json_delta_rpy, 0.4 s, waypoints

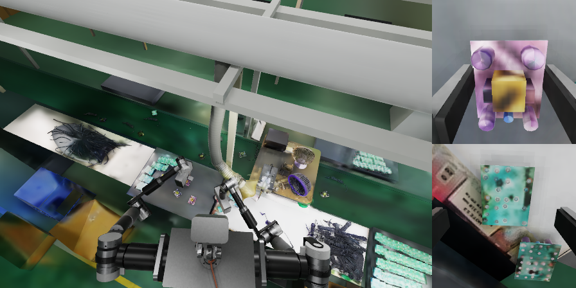R 366 -34 62, 0 1 -100, -89 -46 -1, 67. L 504 209 107, 0 -1 -100, -95 32 0, 41. Camera -94 -28 1434, 57 3 -82, 5 -100 0

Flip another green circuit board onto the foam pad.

{"right": {"position": {"x": -0.8, "y": -3.8, "z": -33.9}, "rotation": {"roll": -0.1, "pitch": 0.3, "yaw": -2.5}, "grip": 0.77}, "left": {"position": {"x": -1.4, "y": -0.3, "z": -26.5}, "rotation": {"roll": 0.0, "pitch": 0.1, "yaw": -0.2}, "grip": 0.37}}
